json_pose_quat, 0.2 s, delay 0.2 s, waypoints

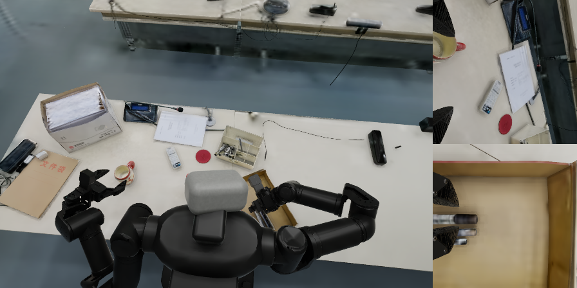R 231 -206 57, 10 8 -99, 51 -86 -1, 27. L 270 447 238, 76 -30 -58, -39 -92 -4, 92. Camera -86 -15 1304, 47 3 -88, 10 -99 2
{"right": {"position": [0.231, -0.206, 0.057], "rotation": [0.025, -0.962, -0.265, -0.061], "gripper": 0.027}, "left": {"position": [0.270, 0.447, 0.238], "rotation": [0.074, 0.870, -0.185, 0.451], "gripper": 0.092}}

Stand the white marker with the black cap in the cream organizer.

{"right": {"position": [0.237, -0.207, 0.036], "rotation": [0.012, -0.963, -0.266, -0.036]}}
